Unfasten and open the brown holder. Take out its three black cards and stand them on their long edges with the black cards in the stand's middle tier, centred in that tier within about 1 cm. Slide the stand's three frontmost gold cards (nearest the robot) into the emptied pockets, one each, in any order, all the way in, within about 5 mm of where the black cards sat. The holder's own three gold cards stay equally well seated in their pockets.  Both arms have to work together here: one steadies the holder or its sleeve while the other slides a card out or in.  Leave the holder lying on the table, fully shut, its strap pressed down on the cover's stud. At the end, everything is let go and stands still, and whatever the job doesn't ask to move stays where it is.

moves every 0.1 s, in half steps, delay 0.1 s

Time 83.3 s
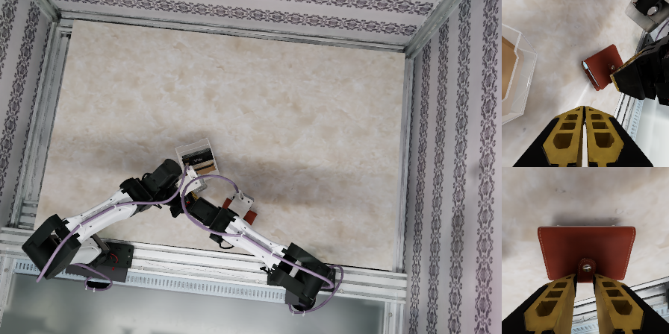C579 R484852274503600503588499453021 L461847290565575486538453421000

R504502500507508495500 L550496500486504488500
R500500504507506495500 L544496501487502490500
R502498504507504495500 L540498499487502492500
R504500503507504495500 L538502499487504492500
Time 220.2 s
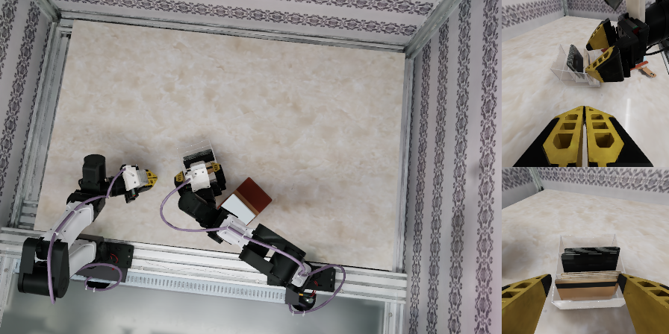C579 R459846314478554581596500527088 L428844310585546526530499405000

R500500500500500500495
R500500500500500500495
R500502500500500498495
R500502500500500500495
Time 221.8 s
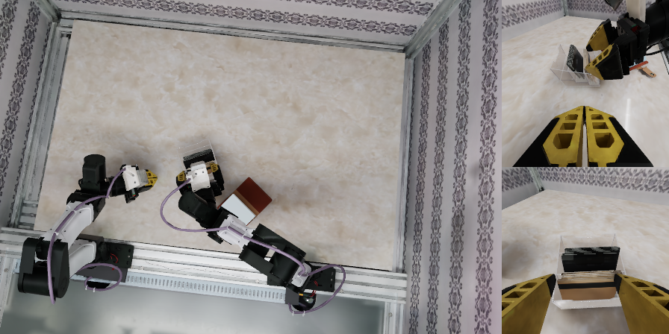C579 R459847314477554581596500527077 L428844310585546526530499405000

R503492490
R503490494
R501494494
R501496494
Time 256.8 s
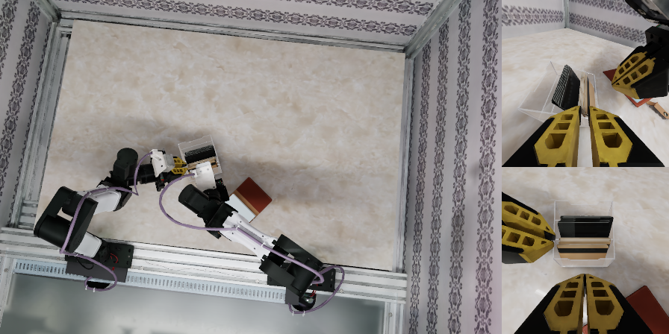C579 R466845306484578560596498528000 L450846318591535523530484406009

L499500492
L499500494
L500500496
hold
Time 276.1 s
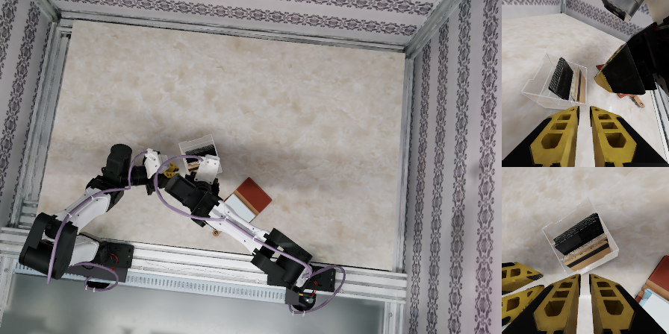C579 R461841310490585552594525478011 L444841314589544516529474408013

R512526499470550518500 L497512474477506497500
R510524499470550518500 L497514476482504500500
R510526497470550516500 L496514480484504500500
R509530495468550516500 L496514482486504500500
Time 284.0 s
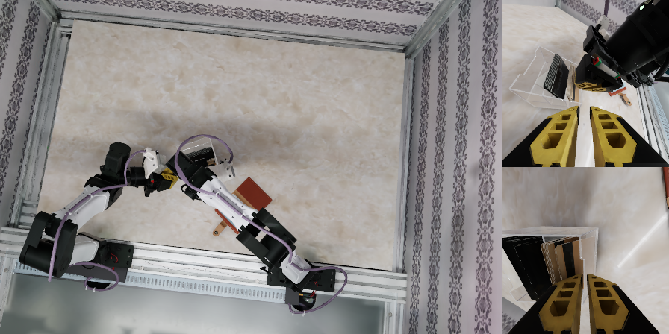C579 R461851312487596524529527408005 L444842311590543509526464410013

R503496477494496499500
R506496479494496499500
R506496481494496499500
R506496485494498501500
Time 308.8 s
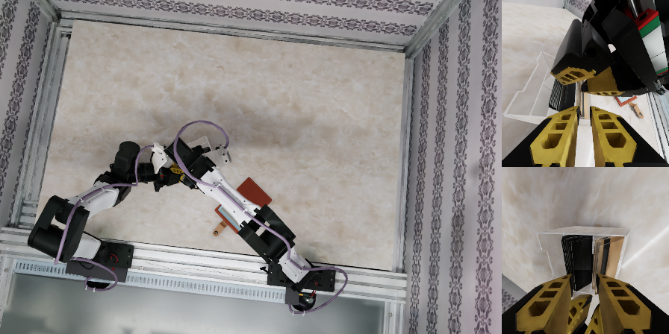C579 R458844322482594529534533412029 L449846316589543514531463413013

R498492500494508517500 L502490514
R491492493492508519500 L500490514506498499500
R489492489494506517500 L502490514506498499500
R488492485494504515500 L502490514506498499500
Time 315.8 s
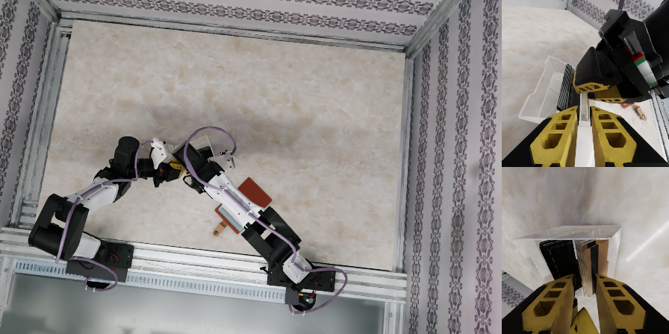C579 R459847319475593528526535410023 L449845319589543515532463413013

R502508498
R502508498
R502508498
R502508498
R502506498
R502506498
R502506498
R502506498
R502504498500500498511
R502504498500500498511
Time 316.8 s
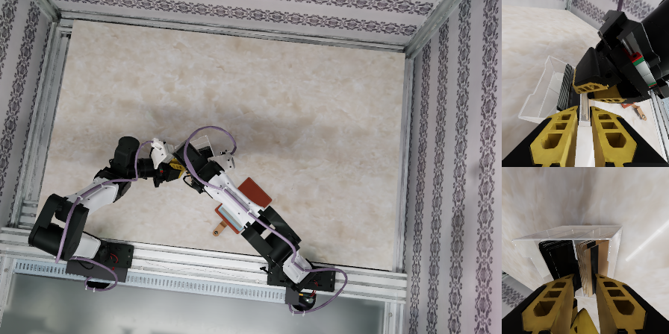C579 R459848319474593528526534410026 L449845319589543515532463413013

R502504498500500498506
R502500496
R502502496
R502504496
R502506496
R502508496
R503508494
R503508494
R505508493
R505508493
R503508494
R503508494
R505508493
R505508495
R506508497498502498495
R504506498498502498495
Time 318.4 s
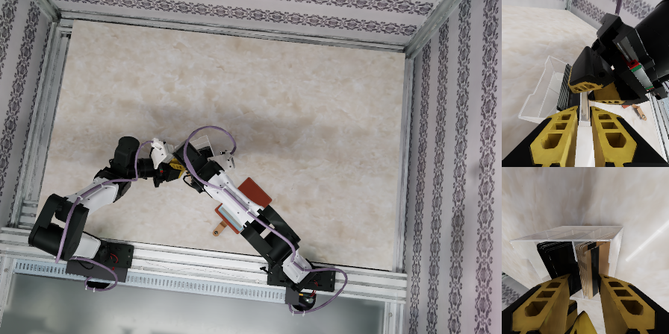C579 R459848320475593528526534410032 L449845319589543515532463413013

R502504500500502498495
R500502502500500498495
R498498504
R499494508
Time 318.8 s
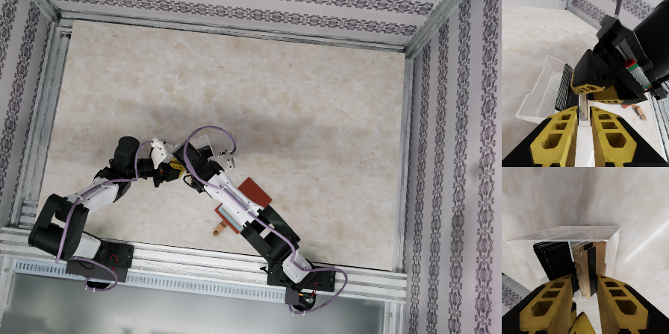C579 R459849319475593527526534410025 L449845319589543515532463413013

R495490511
R493486513
R493486511
R493486511
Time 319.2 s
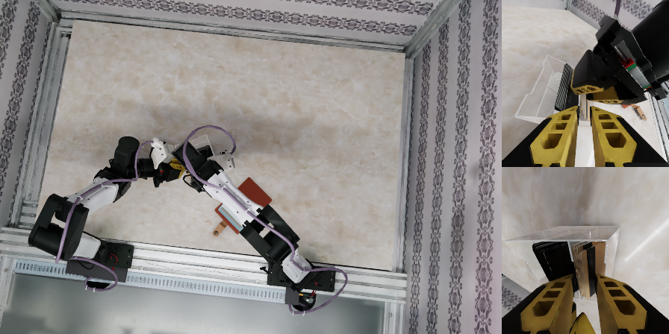C579 R459849319475593527527533409025 L449845319589543515532463413013

R493486511
R493486511
R493486511
R493486511
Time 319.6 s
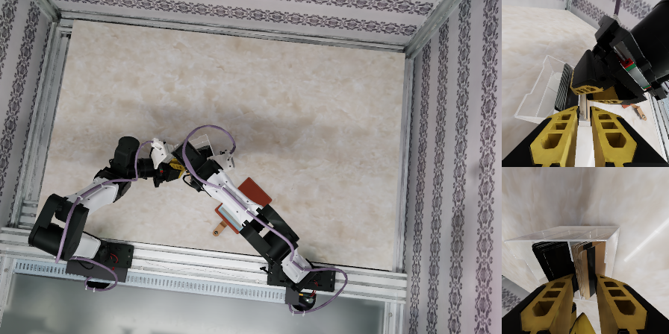C579 R459849320476593526527532409025 L449845319589543515532463413013

R495488511
R495488509
R497488506
R497490506
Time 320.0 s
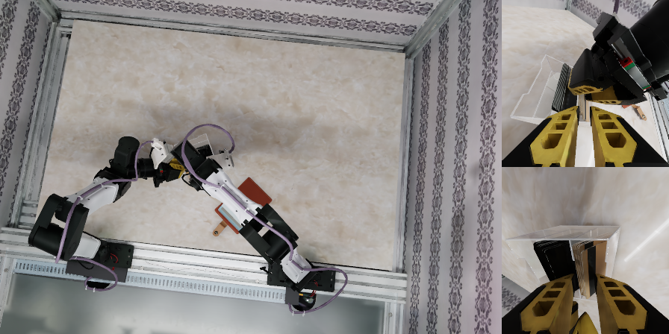C579 R458848320476593526527533410025 L449845319589543515532463413013

R500492504
R500494504
R500494502
R500494502
R500494502
R500494502
R500496502
R502496502
R502496502
R502496502
R502496502
R502496502
R500496502
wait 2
R500498500500502500505 L500500502
R502500498500502500505 L503500506
R502502498 L503502508
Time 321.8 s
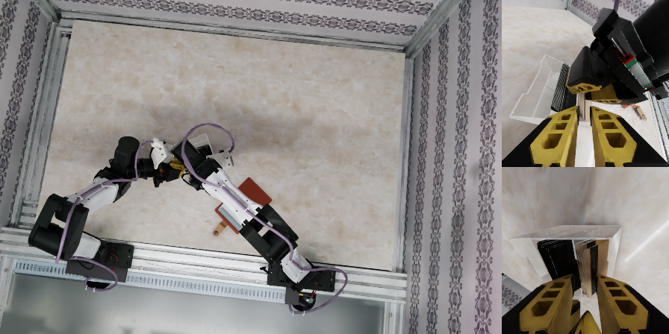C579 R458848321475593527527533410027 L449844319589543515532463413013

R500504496 L505502507
R501506494 L502508504
R501508492 L500510502
R501510492 L500512502
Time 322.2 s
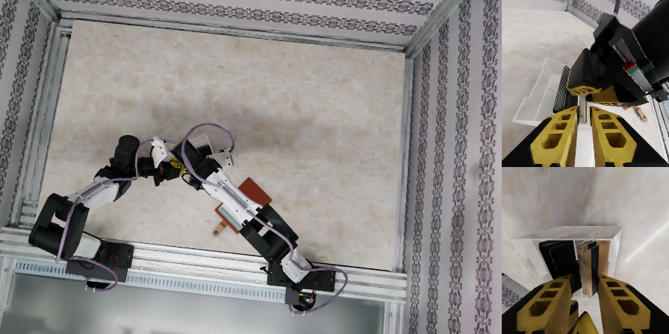C579 R458848321476593527527534410029 L449844320589543515532464412013

R501512492 L500512502
R501512492 L500510502
R501512494 L500510502
R501512494 L500512502
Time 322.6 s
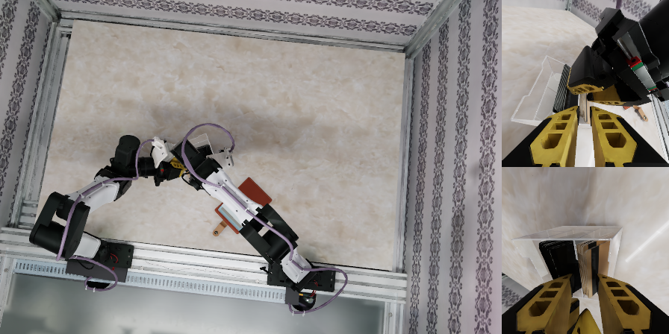C579 R458848321476593528527534410029 L449845320589543515532464413013

R500512496 L500514502
R500512496 L500514500
R500512496 L500514500
R500512496 L498514498
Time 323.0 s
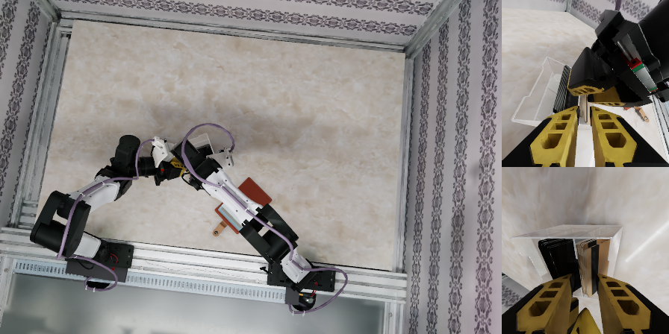C579 R458848321476593528527534410029 L450845320589542515531464412013

R500512496 L498514500
R502512496 L498514498
R500510496 L498514498
R500508496 L496514498
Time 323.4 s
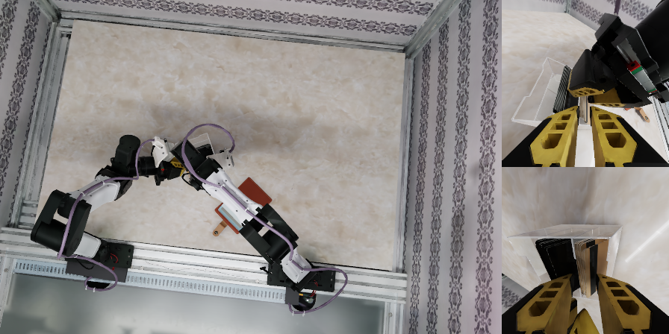C579 R458848321476593527527533410029 L450845321590541515531465412013

R498506498 L496512497
R500506498 L496512497
R500506496 L496512497
R500506496 L496512497
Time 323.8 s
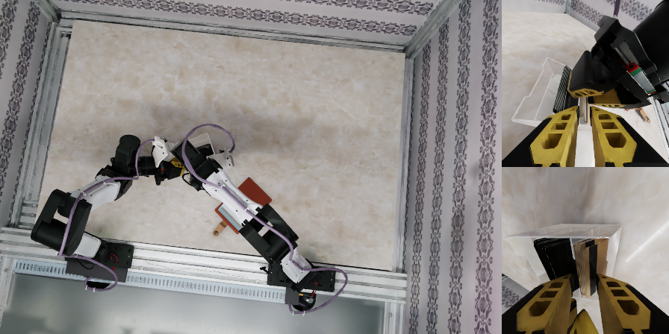C579 R458848321476593528526534410029 L450845321590541515531465412013

R500506496 L496512497
R500506496 L496512497
R500506496 L496512497
R502506496 L496512497
R502506498 L495510495
R502506498 L495510495
R502504498 L497510494
R502504496 L497510494
R500504496 L497510494
R500504496 L495510495
R502504498 L496510497
R502504498 L495510495
R502504498 L497510494
R502504498 L497510494
R500502500 L495510495
R498498502 L495510495
R498494504498500502500 L495510495
R497492508 L497510494
R497488512499502506500 L497510494
R498484514497506510500 L497510494
R498482518496508515500 L495510495
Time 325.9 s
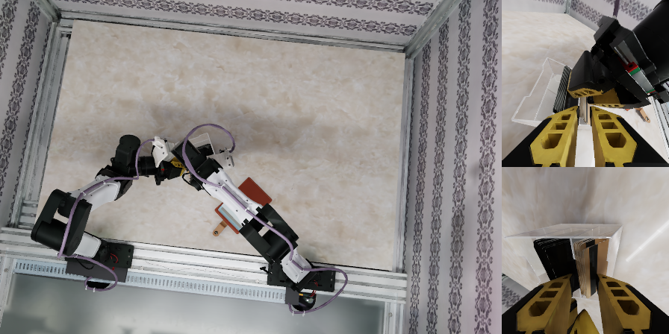C579 R458848321475593527526533409029 L450845321590541515531465412013

R498480518496510515500 L495510495
R498478518498510516500 L495510495
R498474520498510516500 L497510494
R498476520501508512500 L497510494
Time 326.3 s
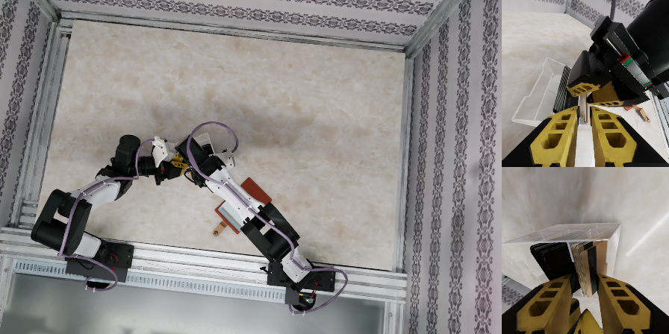C579 R459849321471593524521530407029 L450845321590541515531465412013

R498476520503506510500 L497510494
R498476520507504507500 L495510495
R498474520507504507500 L495510495
R498476518507504505500 L495510495
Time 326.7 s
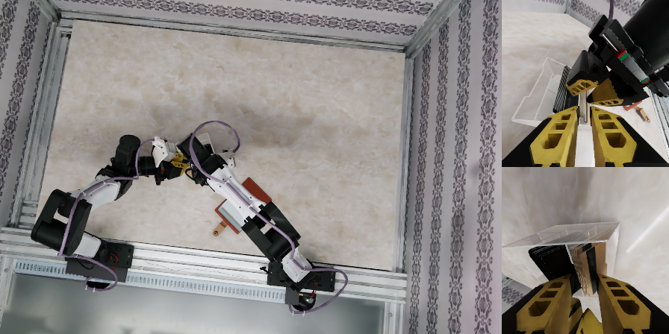C579 R459849322469592522519529406029 L450845321590541515531465412013

R498476518507504505500 L497510494
R498476518507502505500 L497510494
R496476519509502505500 L495510495
R496476517509502505500 L495510495
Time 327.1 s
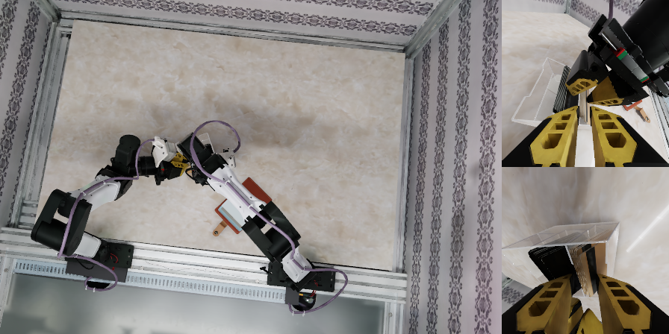C579 R459848322469592522518528406029 L450845321590541515531465412013

R496476517508502503500 L495510495
R496478515508502503500 L497510494
R495478513508500503500 L497510494
R493480513508500503500 L497510494
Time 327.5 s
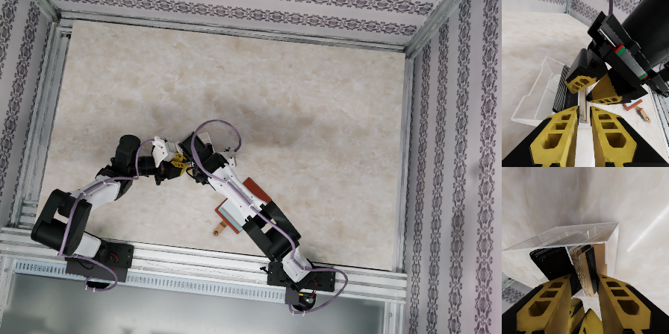C579 R459848322468592522517528406029 L450845321590541515531465412013

R493480511506500503500 L497508494
R493482511506500503500 L495508495
R495486505 L495510495
R496494498 L495508495
R498498496 L497508494
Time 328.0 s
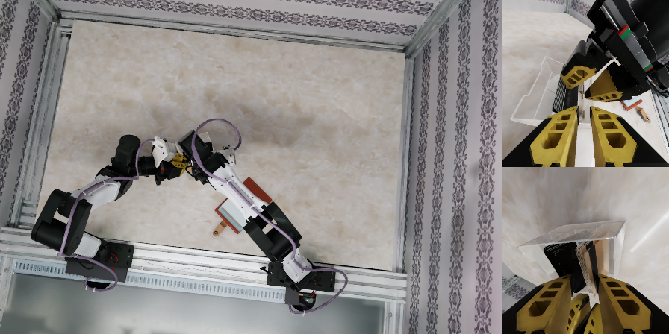C579 R459846324467591525516532406029 L450845321590541515531465412013

R498500496 L498506496
R498500496 L498506496
R498500496 L498506496
R498500496 L498506496
L498506496
R498502496 L498506496
L498506496
R500504498 L498506496
R500506498 L498506496
R500508498 L498506496
R500510496 L498506496
R500510498 L500506496
R500510498 L500506496
R500510498 L498506496
R500510498 L498506496
R500510498 L498506496
R500510498 L498506496
R500510496 L498506496
R500510498 L498506496
R500510498 L498506496
R502510498 L498506496
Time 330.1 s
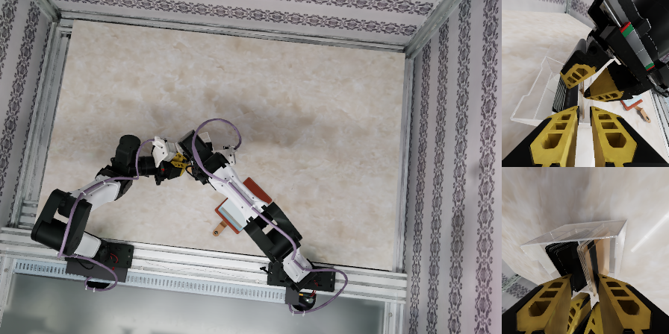C579 R459846324467591526516532407029 L450845321590541515531465412013

R500508498 L498506496
R500508498 L498506496
R502508498501496494505 L498504498
R504508498503494488505 L498502498
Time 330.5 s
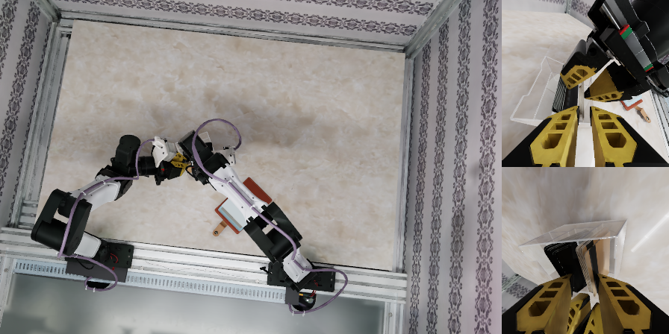C579 R459846324467591526516532407030 L450845321590541515531465412013

R508510497504490483500 L500500498
R510510497505488477500 L500496498
R512512497503490477500 L500494498
R512514497503490477500 L500492500
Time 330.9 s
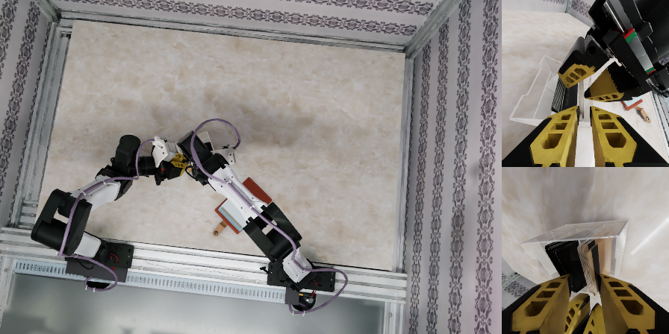C579 R459846325468591528519535408033 L450845321590542515531465412013

R513518494500492480500 L502490500
R513522494498494482500 L502488500
R511522495496496484500 L502488500
R511522495496498486500 L502488500
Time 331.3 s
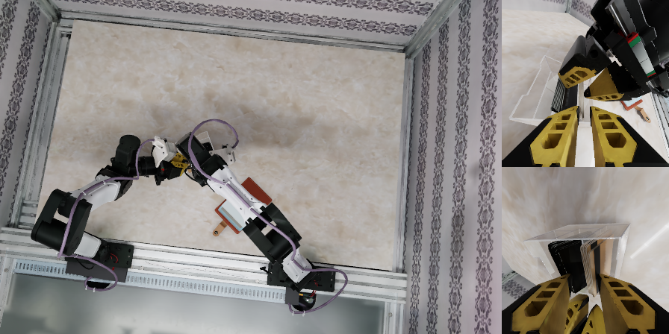C579 R459846325470591529523536410033 L450845321590542515531464412013

R511522495496498486500 L502488500
R511522495496498486500 L502488500
R511522495496498486500 L502488502
R511522495496498486500 L502488502
R511522495494498487500 L502488502
R511520493495498489500 L502488502
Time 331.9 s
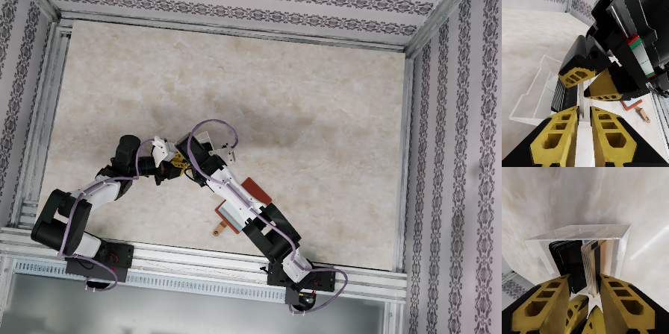C579 R459846325472591530524537410033 L450845321590542515531464412013

R511520493493500491500 L502488502
R511520491493500493500 L502488502
R511520491493500493500 L502488502
R511518491493500495500 L502486502
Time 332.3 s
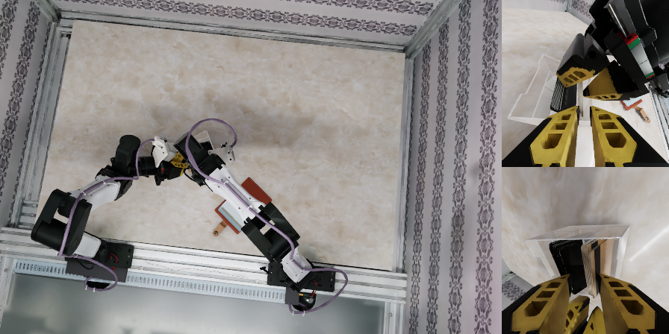C579 R459846325473592530525537410033 L450845321590542515532464412013

R511518491493500495500 L502486502
R511518491493500495500 L496486498
R511518491493500495500 L492486497
R511518491493500495500 L490488497
R511518491493500495500 L489486495
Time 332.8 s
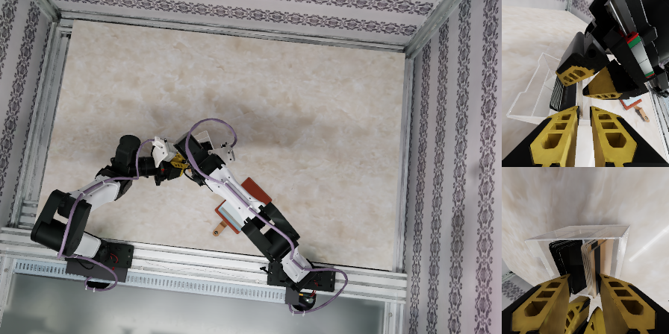C579 R459846325473592530525537410033 L450845320589543515532463413013

R509516493493502495500 L485486494
R509516493495502495500 L485486496
R509516493496502497500 L488482497506500499500
R509514493 L494480501510502497500
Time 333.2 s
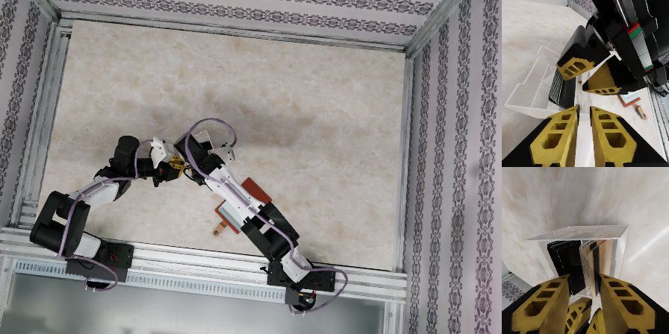C579 R459847325474592530526536410033 L448847319588545514533460414013

R507510493 L498474502512502497500
R505502493 L506460513519504492500
R503500492 L508452519523506489500
R503500494 L508452519523506489500
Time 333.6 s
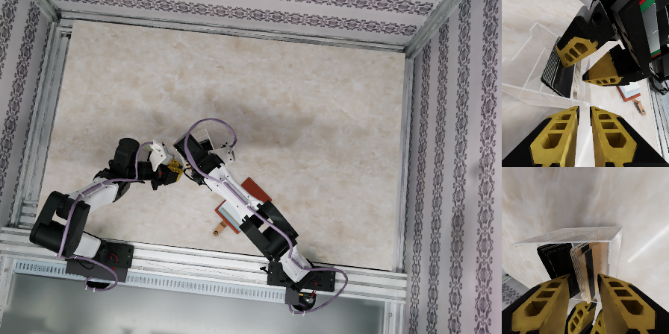C579 R459848325475592529526535410033 L446850317586549513536458417013

R505500493 L510456517519506490500
R505500493 L512464513515506490500
R503500494 L511472511511504493500
R503500494 L507480509507502493500
